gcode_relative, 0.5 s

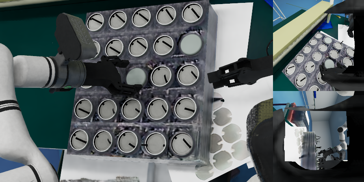R 301 117 137, 9 100 0, 0 0 100, 30. L 391 302 107, 11 -43 -90, -97 -24 -1, 61. Camera 3 16 902, 38 30 -87, -21 -89 -40

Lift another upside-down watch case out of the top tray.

T1 G91 G1 X0.0 Y0.0 Z0.0 A0.0 B0.0 C0.0 S31.0
T2 G91 G1 X1.3 Y-5.9 Z-10.7 A0.0 B0.0 C0.0 S61.9
